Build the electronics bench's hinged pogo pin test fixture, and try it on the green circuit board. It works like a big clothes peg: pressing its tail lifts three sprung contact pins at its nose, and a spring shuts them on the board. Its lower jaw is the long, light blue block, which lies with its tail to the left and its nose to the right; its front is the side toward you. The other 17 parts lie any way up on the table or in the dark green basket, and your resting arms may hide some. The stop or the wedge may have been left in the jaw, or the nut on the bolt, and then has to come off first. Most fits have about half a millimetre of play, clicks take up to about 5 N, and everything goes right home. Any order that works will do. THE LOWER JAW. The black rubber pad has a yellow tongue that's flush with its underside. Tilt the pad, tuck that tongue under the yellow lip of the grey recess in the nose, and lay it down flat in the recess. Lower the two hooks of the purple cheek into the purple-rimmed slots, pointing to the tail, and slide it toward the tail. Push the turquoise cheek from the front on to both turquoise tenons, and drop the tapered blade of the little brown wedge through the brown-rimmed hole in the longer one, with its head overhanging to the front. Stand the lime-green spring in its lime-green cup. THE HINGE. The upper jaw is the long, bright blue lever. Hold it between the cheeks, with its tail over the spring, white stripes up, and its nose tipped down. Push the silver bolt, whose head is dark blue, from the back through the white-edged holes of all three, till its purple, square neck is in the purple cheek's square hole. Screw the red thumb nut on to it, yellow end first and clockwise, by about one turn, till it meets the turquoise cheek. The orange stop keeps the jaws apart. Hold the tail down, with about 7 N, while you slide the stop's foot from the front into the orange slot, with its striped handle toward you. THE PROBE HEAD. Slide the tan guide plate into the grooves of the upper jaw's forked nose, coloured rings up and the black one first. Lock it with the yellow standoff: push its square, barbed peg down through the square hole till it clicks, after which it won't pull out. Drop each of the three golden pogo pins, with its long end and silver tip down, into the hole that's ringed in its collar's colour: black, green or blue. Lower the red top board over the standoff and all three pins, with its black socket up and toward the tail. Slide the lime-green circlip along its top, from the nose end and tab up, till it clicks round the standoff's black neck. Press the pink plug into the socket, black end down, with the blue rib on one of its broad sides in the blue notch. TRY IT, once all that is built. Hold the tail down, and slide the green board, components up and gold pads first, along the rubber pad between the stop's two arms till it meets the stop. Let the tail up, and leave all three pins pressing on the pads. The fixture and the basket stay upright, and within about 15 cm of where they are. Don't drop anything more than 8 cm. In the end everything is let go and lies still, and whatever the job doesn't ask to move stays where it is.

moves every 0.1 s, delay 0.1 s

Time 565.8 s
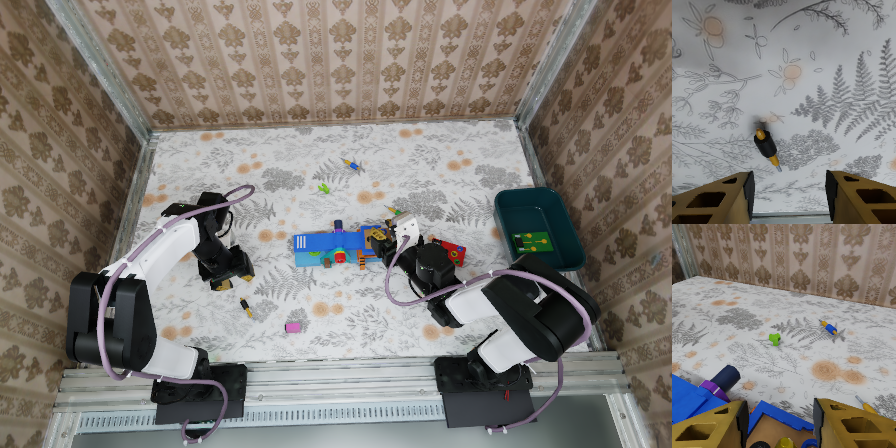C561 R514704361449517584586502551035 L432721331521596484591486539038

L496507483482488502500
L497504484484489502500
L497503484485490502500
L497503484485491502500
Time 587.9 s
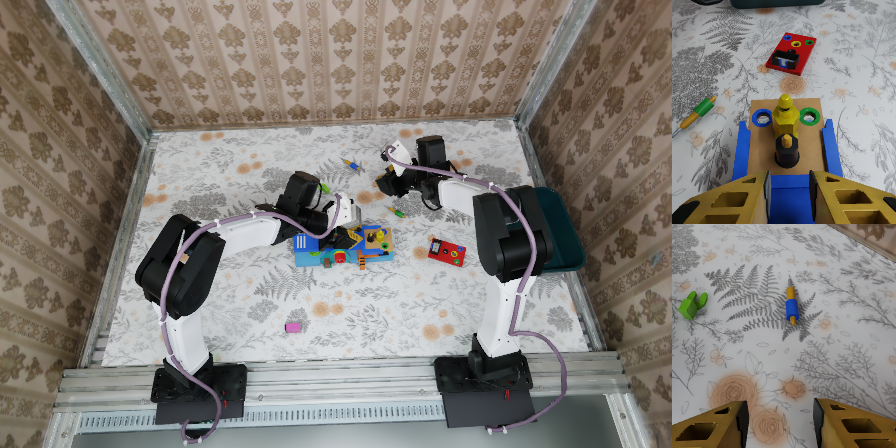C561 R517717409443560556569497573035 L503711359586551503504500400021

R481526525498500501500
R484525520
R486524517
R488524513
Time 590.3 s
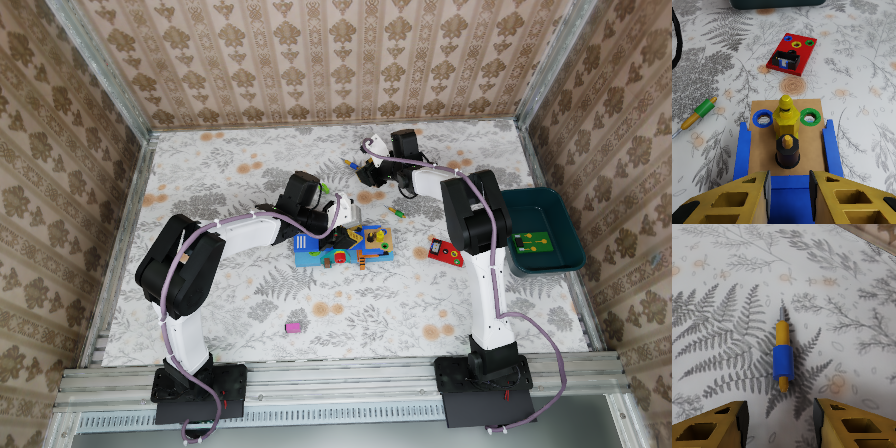C561 R507728422441560555568500574035 L503711359586551503504500400021

hold
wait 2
R496505504
R492509508501499501500
R490512509
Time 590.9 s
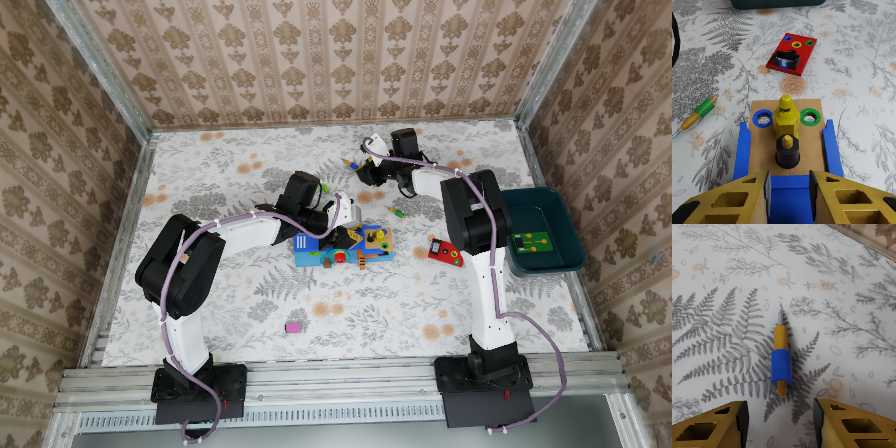C561 R506728424441558556568499574035 L503711359586551503504500400021

R491515507
R492513504
R493509505
R494507505
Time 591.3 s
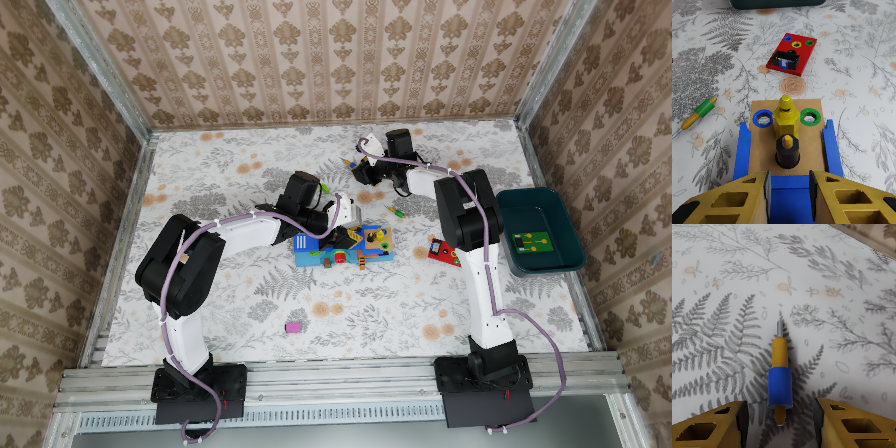C561 R504731425440558555567499574035 L503711359586551503504500400021

R494509504
R494510503
R495511502
R496510501
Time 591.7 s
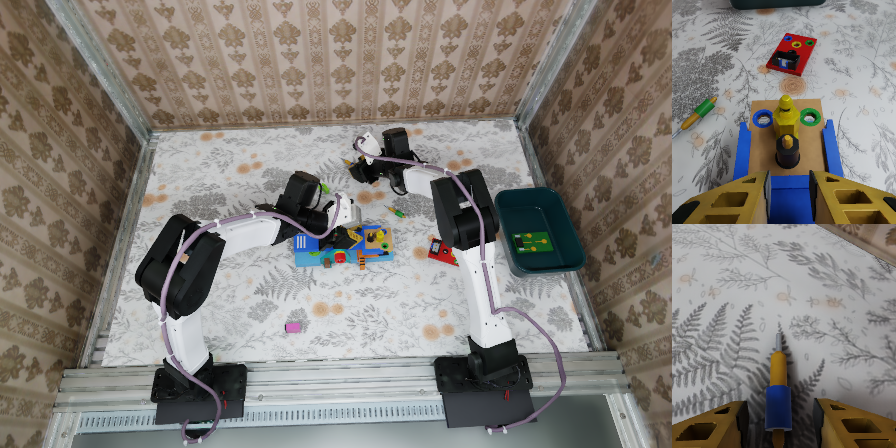C561 R502732427440557556567498574035 L503711359586551503504500400021

R498508499
R500507499
R500507498
R500507498
R500507498
R500507498
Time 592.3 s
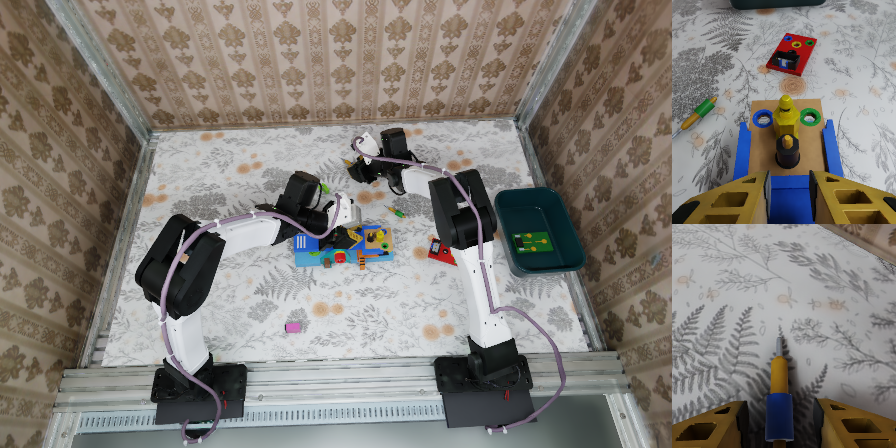C561 R501733428440557556567499574035 L503711359586551503504500400021

R500505498
R500503498
hold
hold
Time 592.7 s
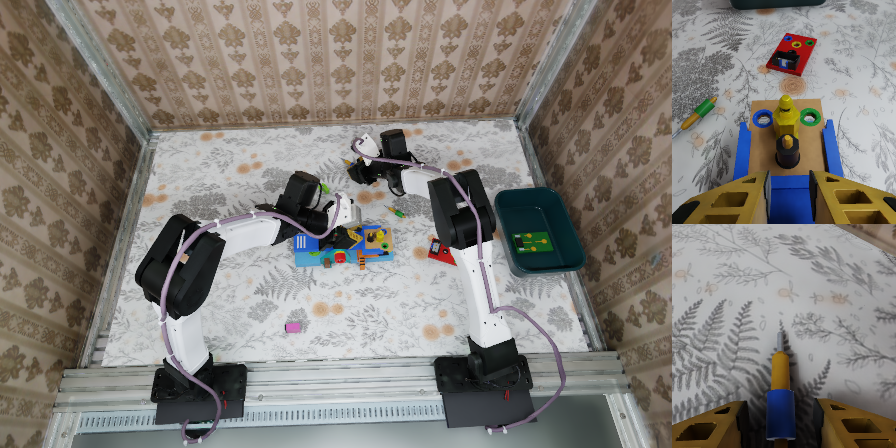C561 R501734428440558555567499574035 L503711359586551503504500400021

hold
R500501499500499500465
R500501499500499500465
R500501499500499500487
R500501499500499500488
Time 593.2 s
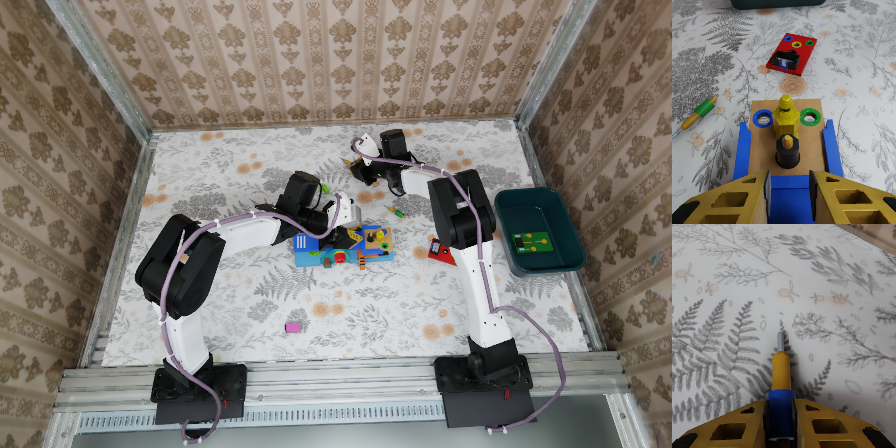C561 R501734428440558555567499574013 L503711359586551503504500400021

R500501499500499500488
R500501499500499500488
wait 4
R504497497495504500490 L485499499498494504500
R507493495491508500490 L471497498496487507500
R507493494490509500490 L471495499496488507500
R508491491488511501490 L467488497496487506500
R509488489486513501490 L464489493495487506500
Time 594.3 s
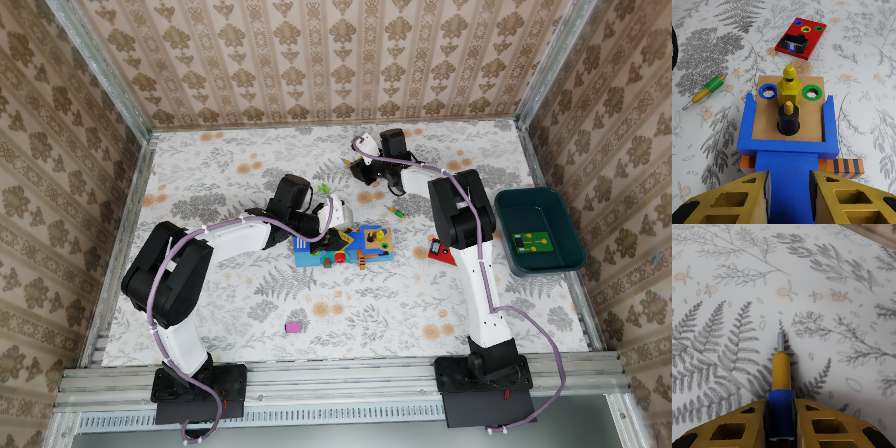C561 R501734427440559554569504572013 L496709359583554512513501401021

R510486486485515501490 L455494486492486507500
R509486488487513500490 L466496489493489505500
R509484487488513501490 L466498489493489505500
R509481486488514502490 L463501487492488505500
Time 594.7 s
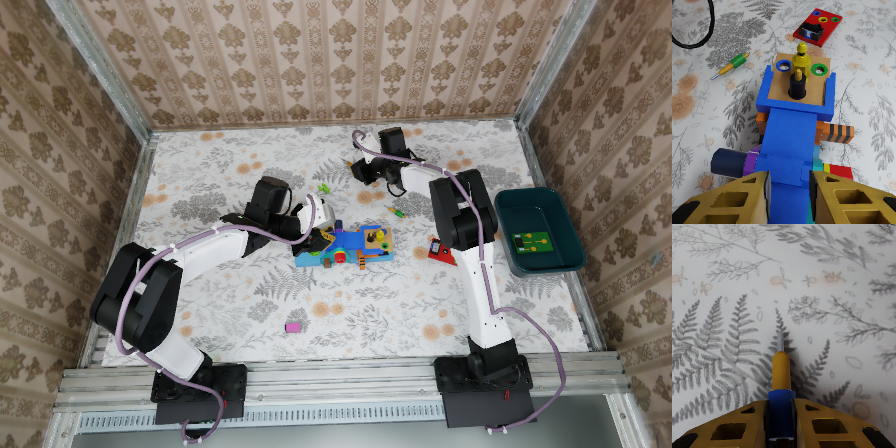C561 R503733425444564553576512564013 L485706356579557520525500403021

R509479485487515502490 L455501484491486506500
R508479486490513501490 L464499487493488505500
R508476486490513502490 L465499487493488505500
R509474486490514502490 L462504485492488506500
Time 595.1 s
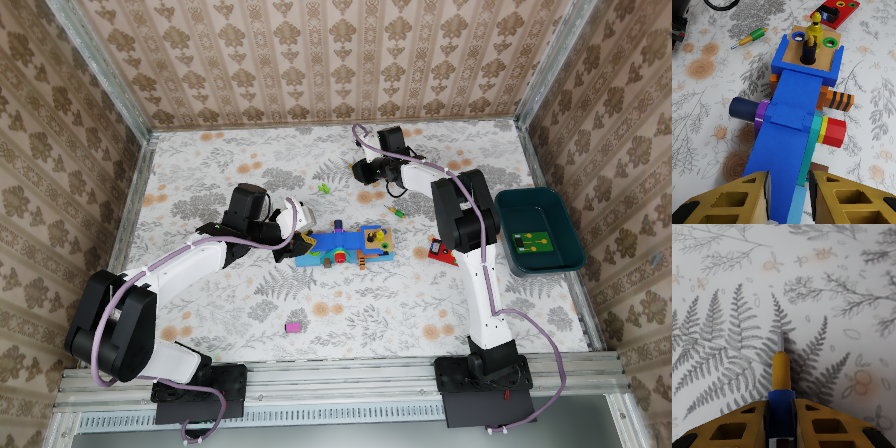C561 R504732422448569550581521555013 L474704353575560528536499407021

R509471485489515503490 L454505483492485506500
R508472488492513502490 L464504486493488505500
R508469487492514503490 L465502487494487504500
R508466485492515503490 L462502488494486504500
